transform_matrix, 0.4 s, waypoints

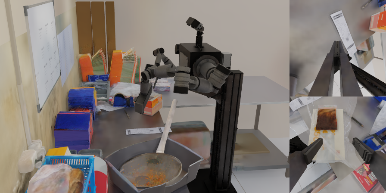R 255 -380 173, 34 51 -79, 84 -55 1, 58. L 365 190 206, 0 -51 -86, -42 -78 46, 0. Camera 511 1777 885, -9 -93 -34, -100 10 0
right matrix: 0.427 0.837 0.342 0.255 0.662 -0.547 0.512 -0.380 0.616 0.008 -0.788 0.173; gripper: 0.058
left matrix: 0.910 -0.415 -0.001 0.365 -0.358 -0.783 -0.508 0.190 0.210 0.462 -0.862 0.206; gripper: 0.000

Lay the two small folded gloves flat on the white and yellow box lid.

right matrix: 0.425 0.838 0.341 0.309 0.660 -0.545 0.517 -0.425 0.619 0.005 -0.785 0.201; gripper: 0.070
left matrix: 0.909 -0.417 0.001 0.365 -0.359 -0.784 -0.506 0.188 0.211 0.460 -0.863 0.206
